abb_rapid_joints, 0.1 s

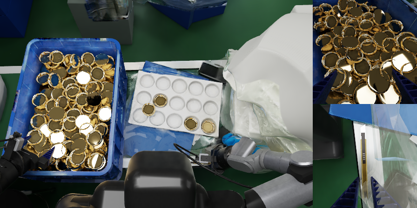R joints -58 -83 98 -116 107 -28 53, 226 -264 16, 1 33 -94, 100 -4 0, 24. L joints 65 51 69 -130 125 53 136, 243 415 342, 74 -31 -60, -39 -92 0, 103. Camera 26 -22 1304, 36 1 -93, 1 -100 -1
T_ROB_R: MoveAbsJ [-58.2,-82.7,98.5,-115.7,106.7,-28.2,52.6], vmax, fine, tool0;
T_ROB_R: g_MoveTo 23.8;
T_ROB_L: MoveAbsJ [65.4,51.1,69.2,-129.7,125.0,53.0,135.7], vmax, fine, tool0;
T_ROB_L: g_MoveTo 103.4;

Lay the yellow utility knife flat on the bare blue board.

T_ROB_R: MoveAbsJ [-57.9,-82.3,98.6,-115.2,107.0,-27.9,52.7], vmax, fine, tool0;
T_ROB_R: g_MoveTo 23.1;
